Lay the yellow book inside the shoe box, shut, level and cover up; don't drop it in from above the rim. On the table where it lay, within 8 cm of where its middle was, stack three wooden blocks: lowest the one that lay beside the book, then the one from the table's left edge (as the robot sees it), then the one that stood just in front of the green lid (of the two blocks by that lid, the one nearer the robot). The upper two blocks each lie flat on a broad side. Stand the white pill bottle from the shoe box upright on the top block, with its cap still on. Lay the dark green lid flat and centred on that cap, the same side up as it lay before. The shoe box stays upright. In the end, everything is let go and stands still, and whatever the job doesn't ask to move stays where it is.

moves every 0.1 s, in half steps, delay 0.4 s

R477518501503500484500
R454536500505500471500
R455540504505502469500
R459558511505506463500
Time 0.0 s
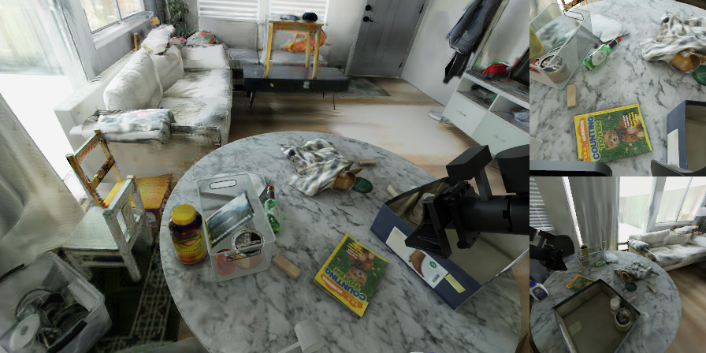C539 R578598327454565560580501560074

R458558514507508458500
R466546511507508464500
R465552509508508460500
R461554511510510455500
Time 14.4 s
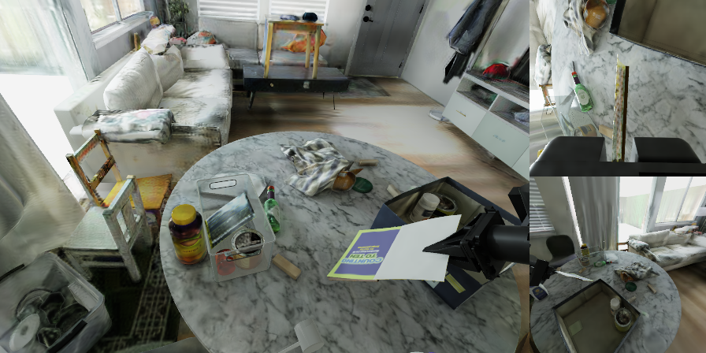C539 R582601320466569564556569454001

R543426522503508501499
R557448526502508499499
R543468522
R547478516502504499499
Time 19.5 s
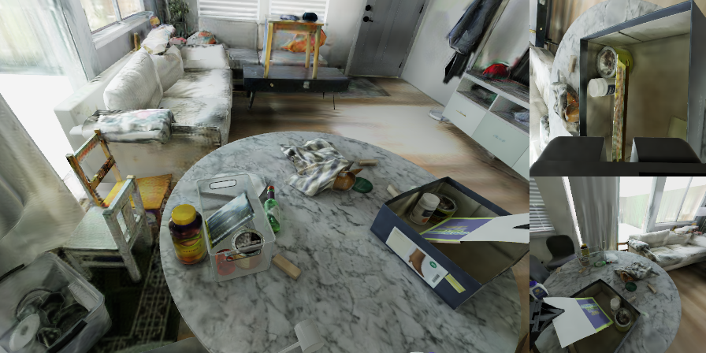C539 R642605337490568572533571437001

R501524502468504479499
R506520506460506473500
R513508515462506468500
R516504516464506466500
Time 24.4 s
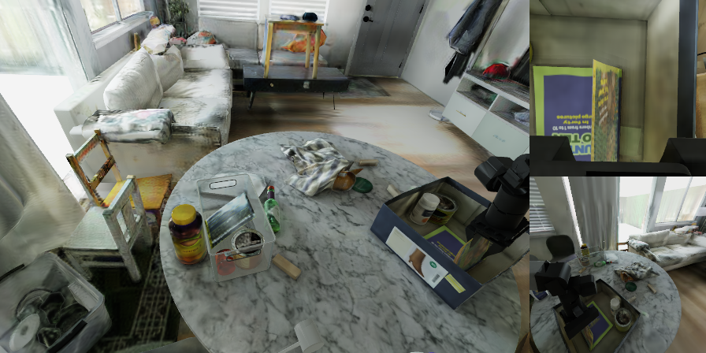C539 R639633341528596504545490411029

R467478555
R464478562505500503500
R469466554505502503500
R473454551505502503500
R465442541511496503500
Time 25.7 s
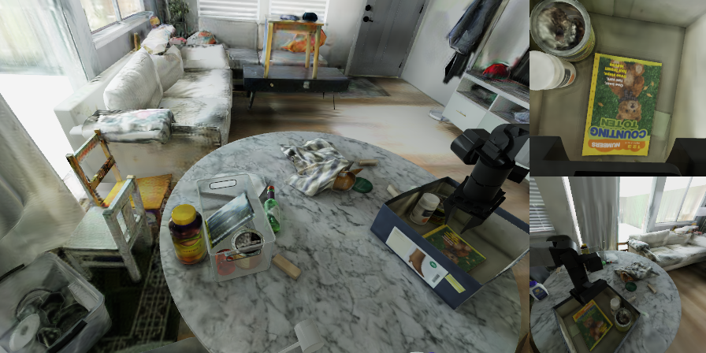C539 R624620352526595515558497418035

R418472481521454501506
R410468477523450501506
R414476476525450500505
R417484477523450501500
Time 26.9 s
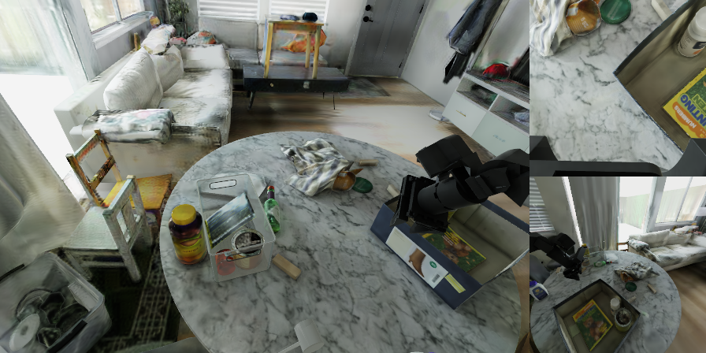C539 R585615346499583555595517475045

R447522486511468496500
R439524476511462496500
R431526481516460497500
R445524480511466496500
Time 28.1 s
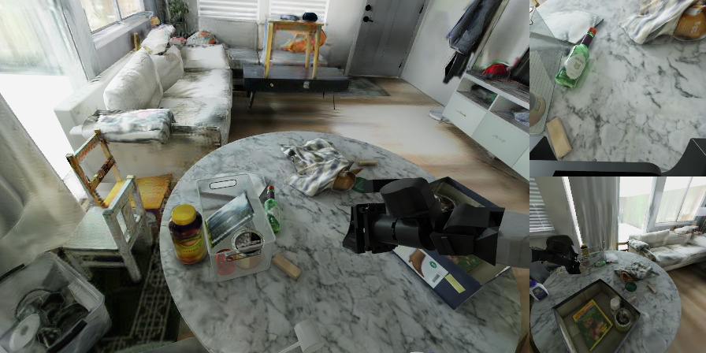C539 R557626341468567567594516529045

R445534480511466494500
R448540475510464491500
R446536478511466494500
R444534478511464494500
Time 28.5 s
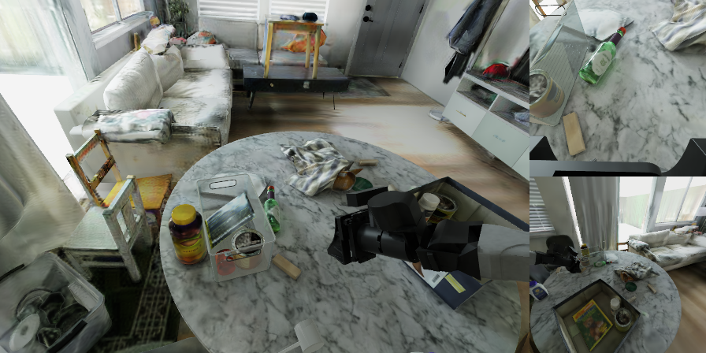C539 R547629340457561566588513545045

R463532478506472494500
R468528481504476494500
R469522483505478496500
R465522484505478496500
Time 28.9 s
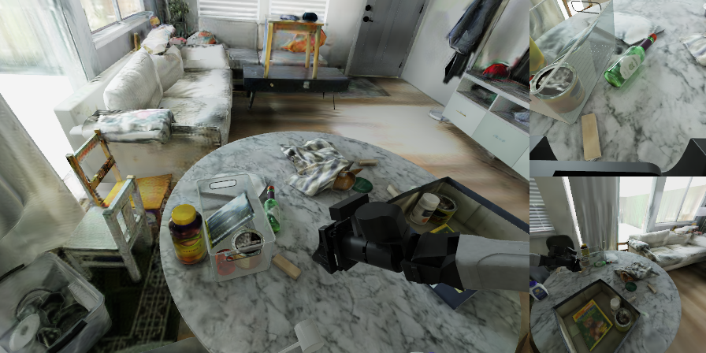C539 R538633338447557563580508559045

R467520483505480496500
R470516487506482498500
R471512488506484500500
R473512488504484499500
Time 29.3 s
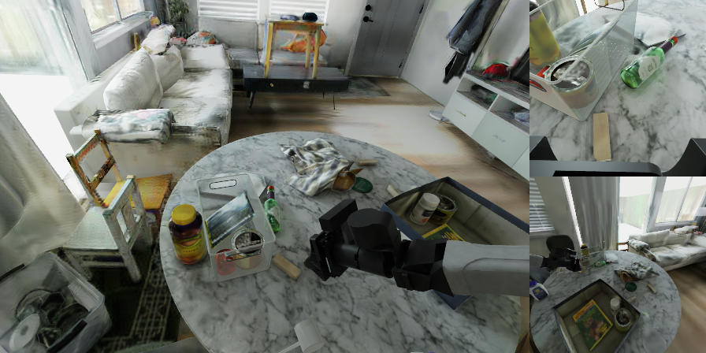C539 R534636337442556559574505567045

R475516487503484497500
R477514488502486499500
R478506490503490501500
R483502493503492501500
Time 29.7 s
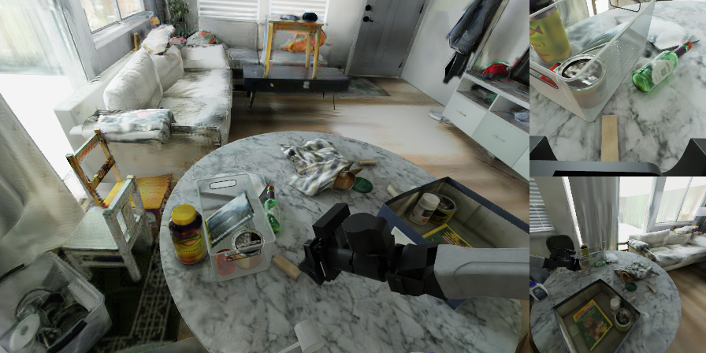C539 R530638336439554557569502572045

R487502492500492500500
R487504494500494500500
R487504494500494500500
R490502495
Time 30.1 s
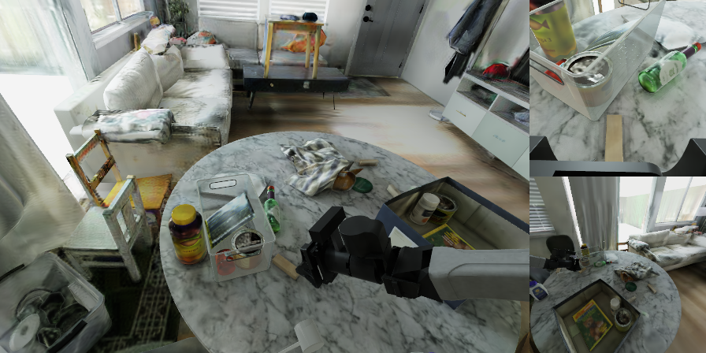C539 R529639335437554556567501575045

R491498497
R492494501
R494492502
R495492504
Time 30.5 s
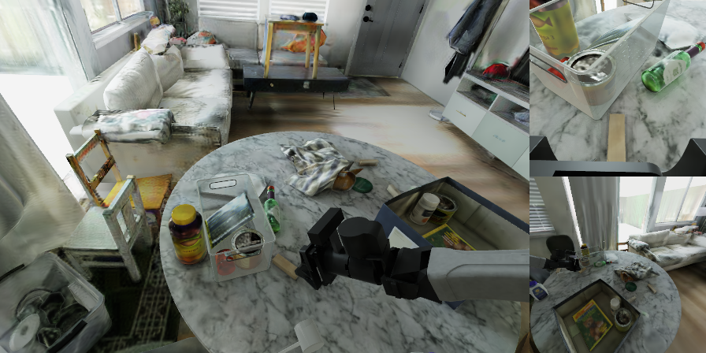C539 R528640334436555554565501576045

R495492504
R497494503
R498496501
hold
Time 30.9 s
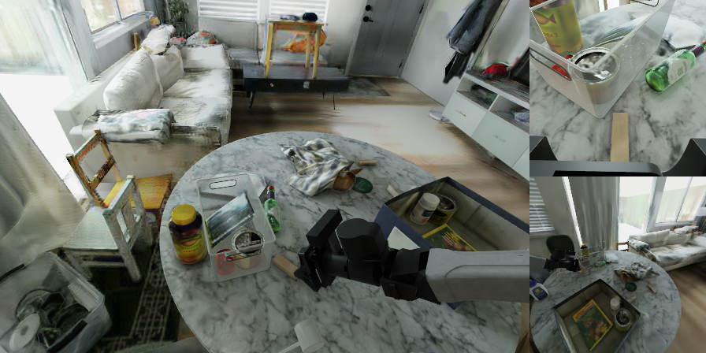C539 R528641334436555553564501577045

hold
R491510511500504500500
R484522522
R488524521
R493528517497506499500
R494522519500508500500
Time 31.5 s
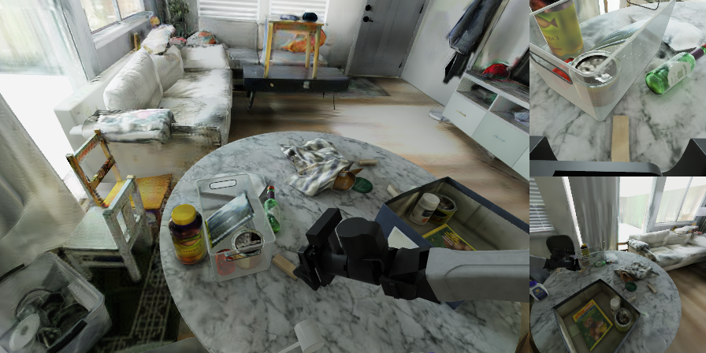C539 R527640334435554554564501577045

R492516521501508502500
R499518517500508500500
R502520514500508500500
R504520513500508500500
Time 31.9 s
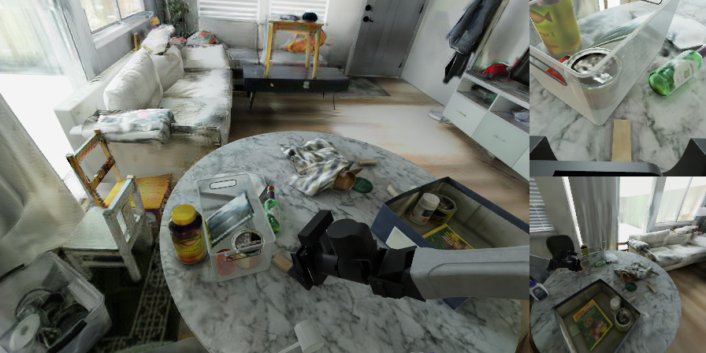C539 R524644336436555554564501577045

R506514511498508501500
R508514510498508501500
R508516510498508501500
R508520510498508501500
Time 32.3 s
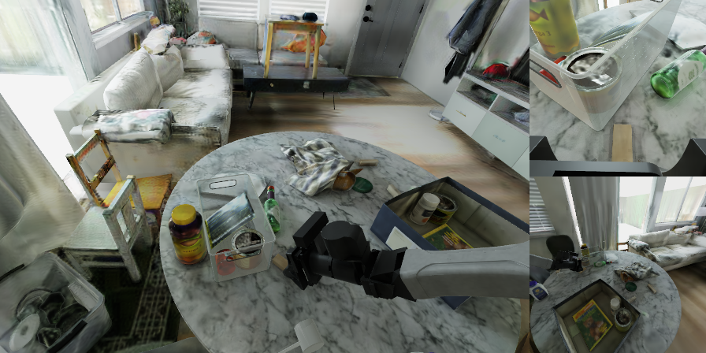C539 R522647338435554554564501576045

R511520507497508499500
R511514507497508499500
R513510506497508499500
R513508506497508499500
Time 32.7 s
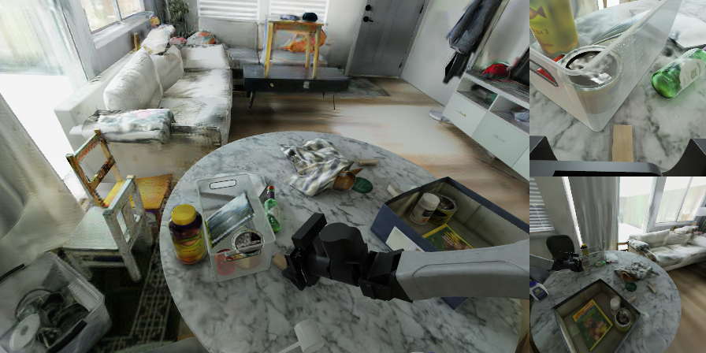C539 R521648338435553554564501576045

R511508507497508499500
R511508507497508499500
R510508505497506499500
R508506504
R506506500
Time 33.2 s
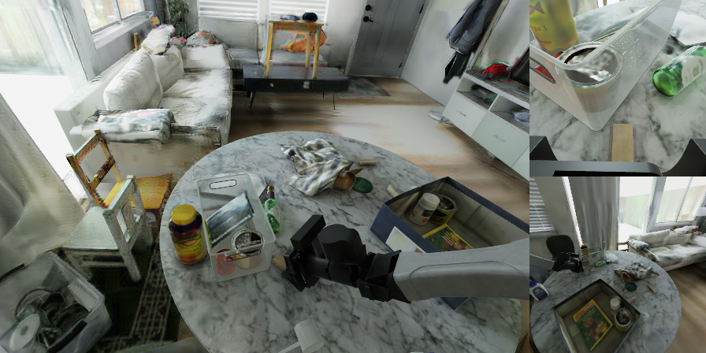C539 R521649338435554554565501576045

R504504499
R504504499
R504504499
hold
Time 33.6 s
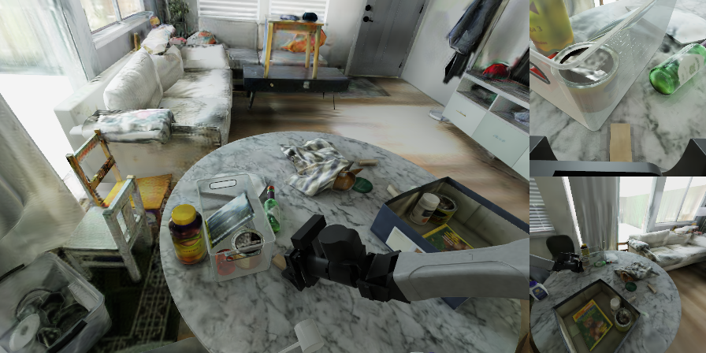C539 R522650339437554556566501575045

hold
hold
hold
R502502499500500500471
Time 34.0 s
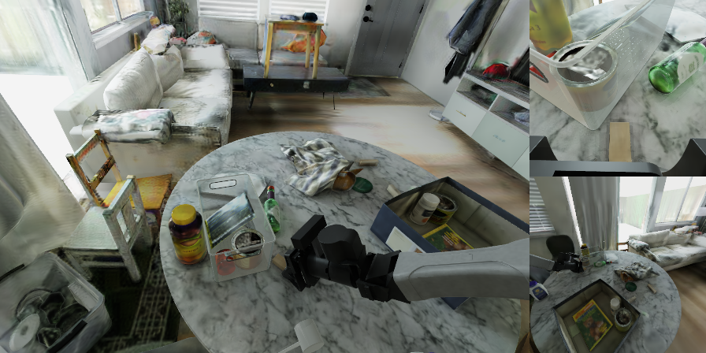C539 R522650339437554556567501574045

R502502499500500500471
R502502499500500500485
R502504499500500500495
R502502499500500500495
R502502499500500500495
R512462492503500503505
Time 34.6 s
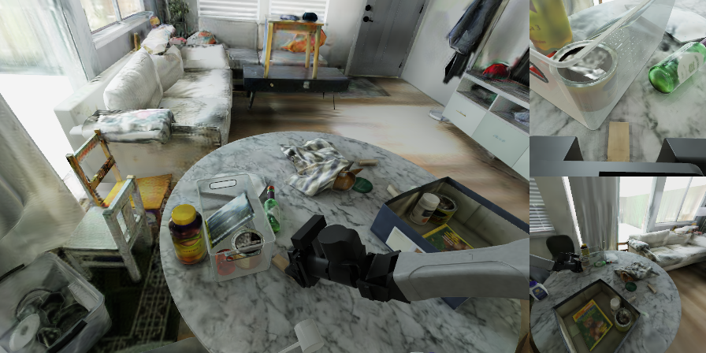C539 R522650339437554556567501574022

R522422484504500507500
R549416482506502504500
R561410488507504508500
R574428501508508510500
R584454506506508506500
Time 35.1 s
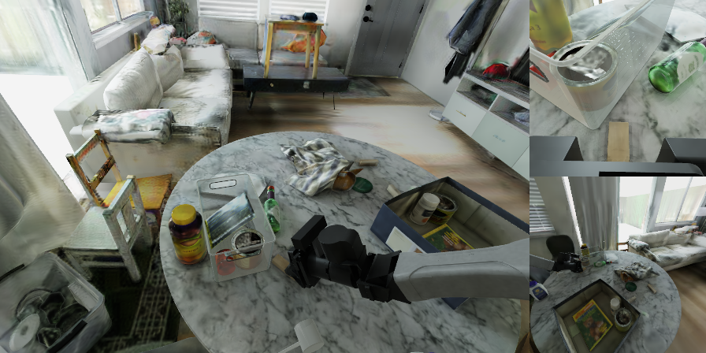C539 R523650338437555555567501574022

R582472505506508504500
R579474504506506504500
R575468503508504506500
R573464505509504508500
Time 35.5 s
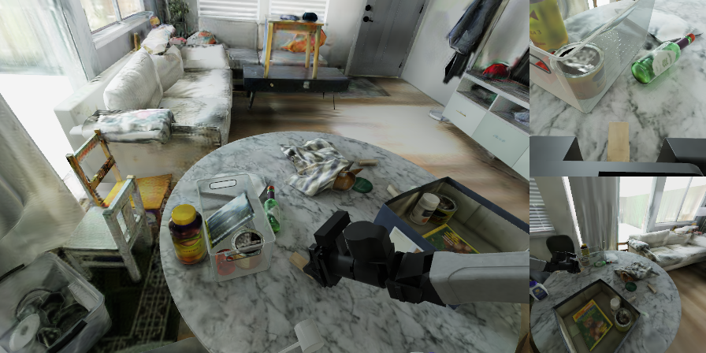C539 R534643336439554558570501572022

R571468504509502508500
R564474504508500506500
R551476502508498506500
R532486500506496504500
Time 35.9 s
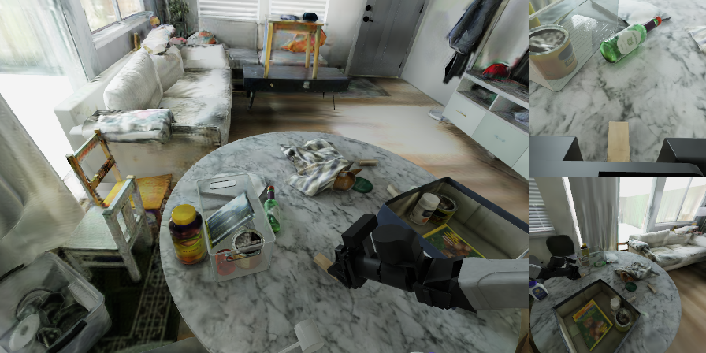C539 R550645337445556562575501566022

R516492497505494503500
R507496496505494503500
R504496499505494503500
R504496499503494501500
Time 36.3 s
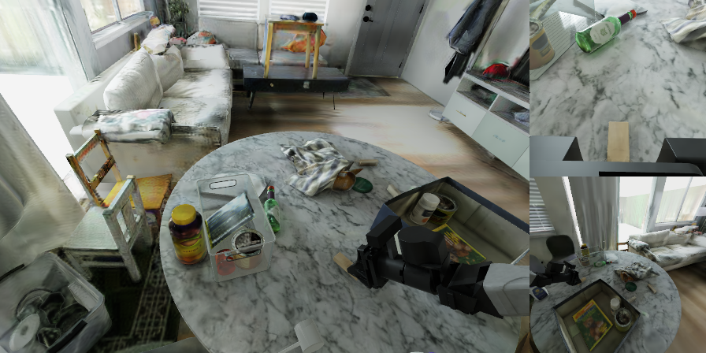C539 R562646338448555565578501562022

R502494499
R497498499503494501500
R496504499503494501500
R496510499
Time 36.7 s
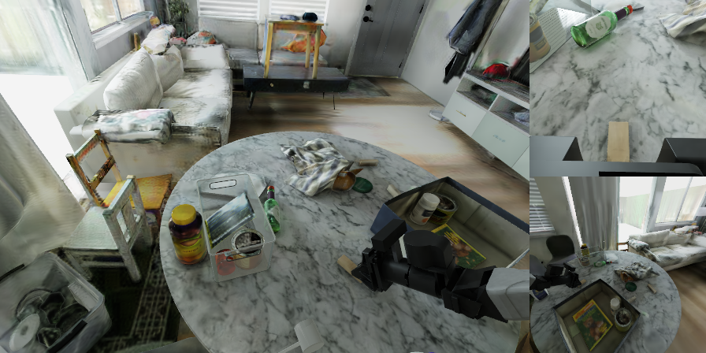C539 R565648337448555565578501562022

R497514497
R499508496
hold
hold
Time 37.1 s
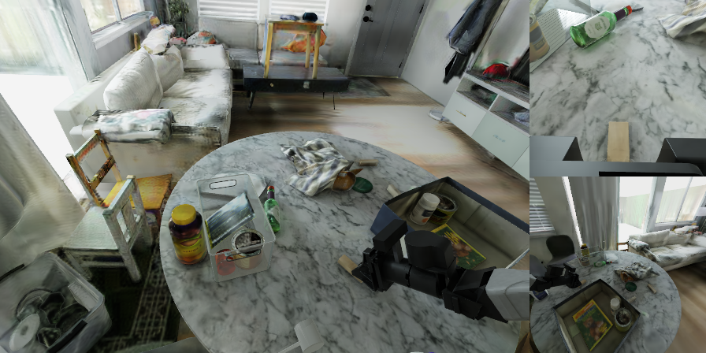C539 R565649337447554565578501562022

hold
hold
hold
hold
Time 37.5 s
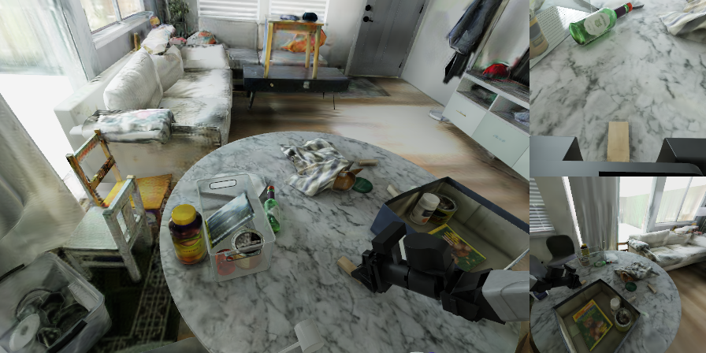C539 R565650337447554565578501562022

hold
R499500498500500500525
R499500498500500500525
R500498500500500500516
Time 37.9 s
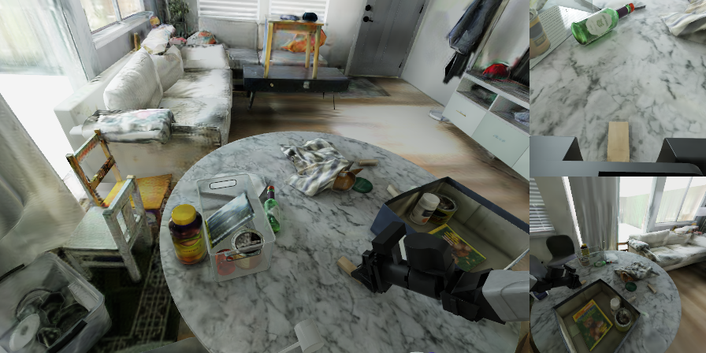C539 R565650337446554565577501564022

R496496501
R497496503
R499496503
R499496503
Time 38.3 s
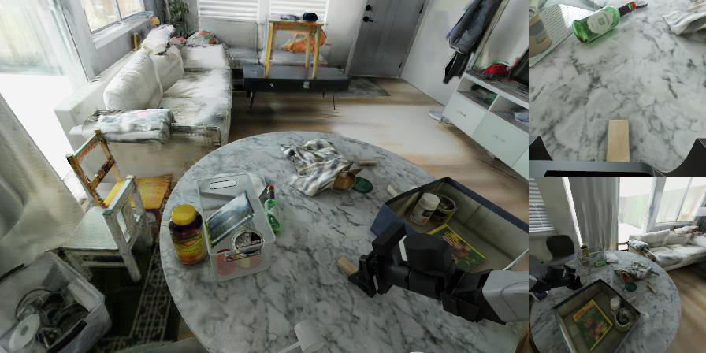C539 R565650337446554564577501564048

R503454495503500503500
R509414489506500506500
R508376491511500509500
R501358497514500512500
R475392487507492502500
R448424477500486494500
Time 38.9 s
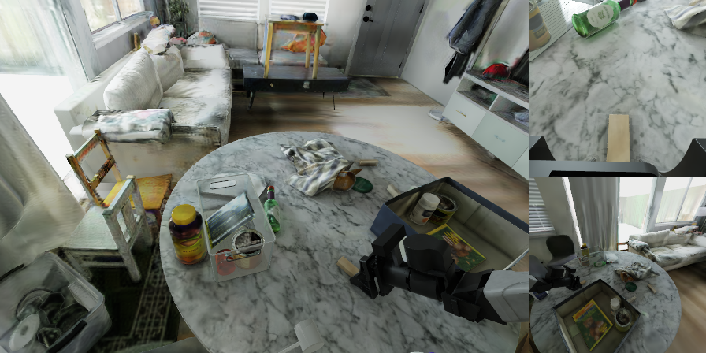C539 R567650335447558562577501564047

R429452464499478490500
R423464458501476489500
R431478464500478487500
R433486463499480485500
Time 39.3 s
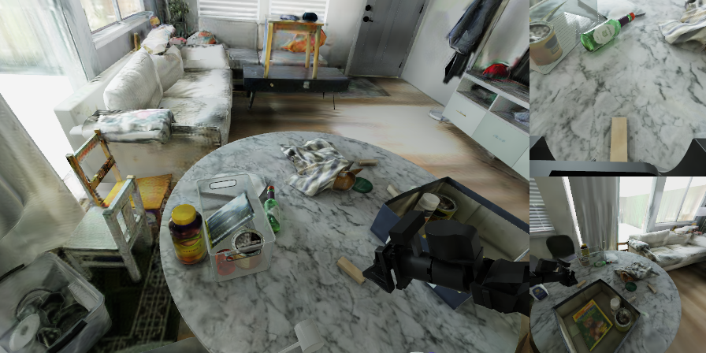C539 R568636331447559561575501566047

R431484464499478485500
R434480465500480487500
R431480464500480487500
R429482462499478485500
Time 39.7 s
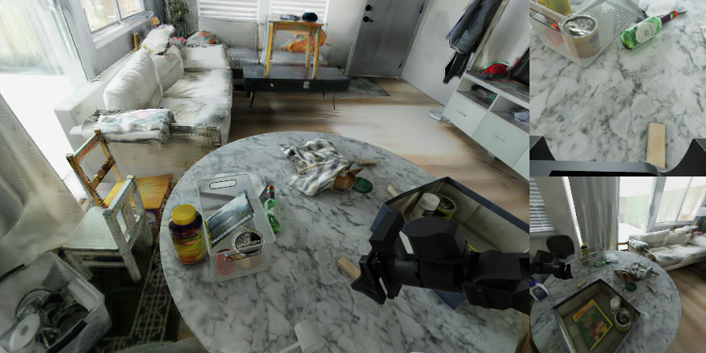C539 R556633322443566549564499577047

R431482464500480487500
R429484462500478487500
R427484459498478488500
R431486462498478488500
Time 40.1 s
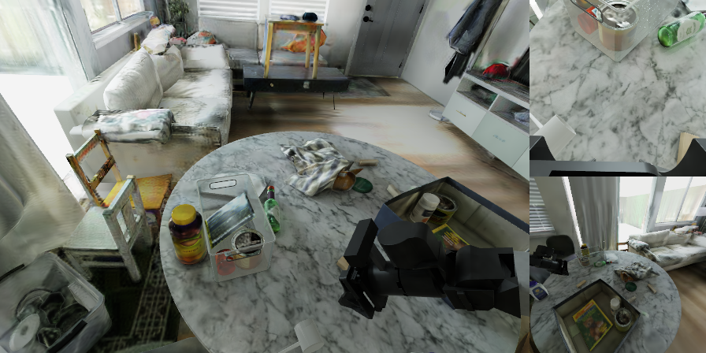C539 R547634314444574538553497585047

R429492458498476488500
R426496455496474489500
R426498455496476489500
R427506450494474489500
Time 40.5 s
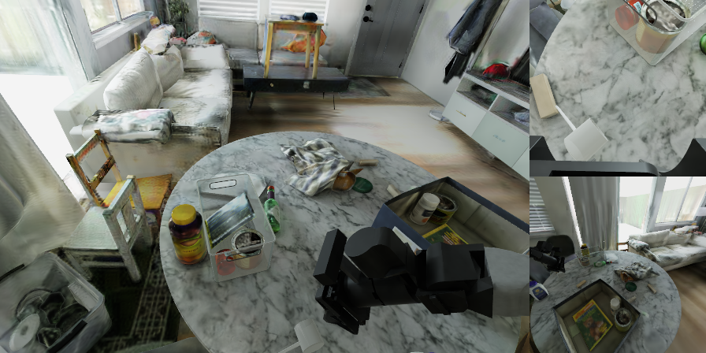C539 R536633306447581527541496591047

R427508450495474491500
R429512452495474491500
R446506465496482495500
R455506471497484497500
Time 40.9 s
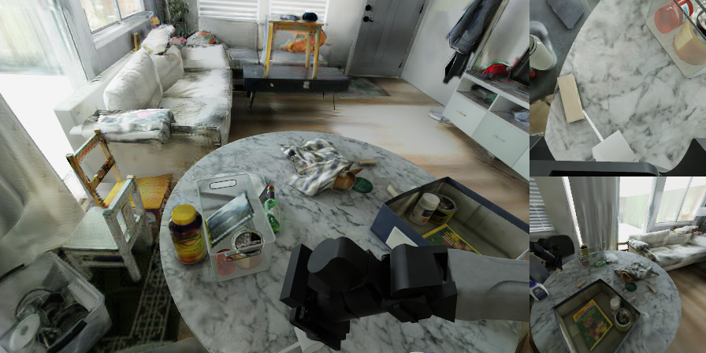C539 R527635298453586518529496596047

R460502475497486497500
R458504474497486497500
R462506473497488497500
R467506477497488499500
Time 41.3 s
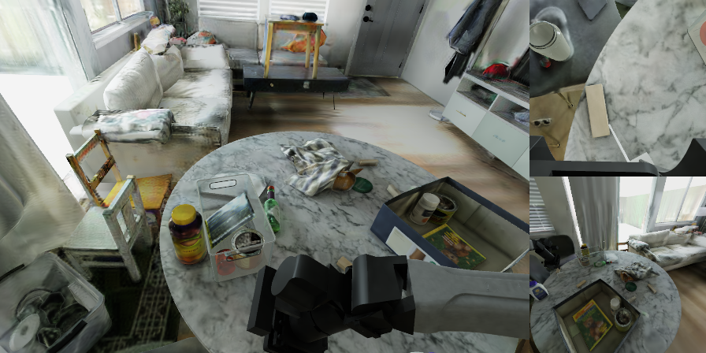C539 R518638292458590510518498598047

R472502480497490499500
R475500483499492498500
R474502483500492500500
R473502482498492501500
